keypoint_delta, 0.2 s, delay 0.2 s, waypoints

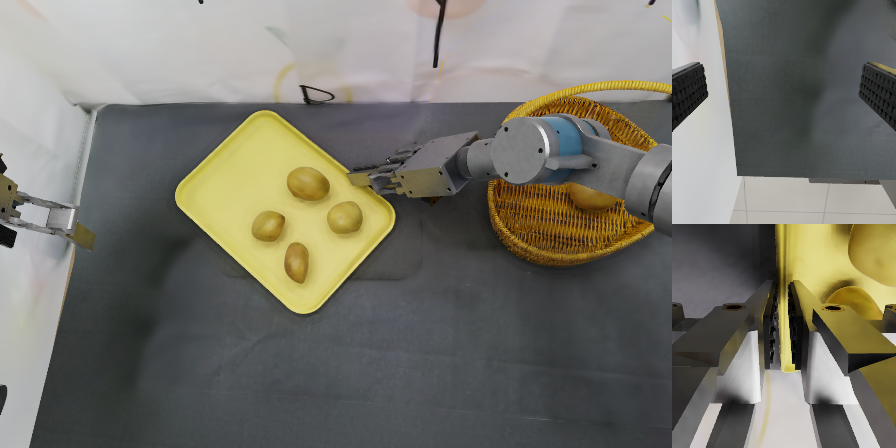R -33 743 323, -63 73 26, -64 -30 -70, 7. L -399 582 180, -2 100 -2, 100 2 -6, 91. Camera 768, -9 95 31, 100 9 0

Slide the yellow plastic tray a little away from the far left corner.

R504500498496498495504502505 L500500500
